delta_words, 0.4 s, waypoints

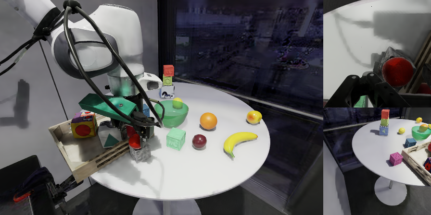R -89 317 365, 0 100 0, -89 0 45, 67. Camera 401, 0 48 88, 100 1 0

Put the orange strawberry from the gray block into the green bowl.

R right 4 down 11 away 2 tipaway 0 close 1
